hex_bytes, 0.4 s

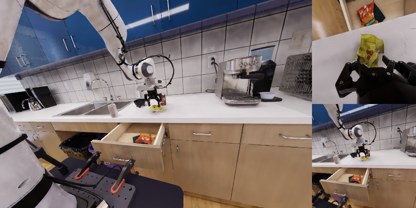R -47 235 681, -1 100 -1, -89 0 46, 84. Camera 464, -4 30 95, 99 14 0

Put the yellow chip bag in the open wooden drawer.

87180282B7F180F7C1060
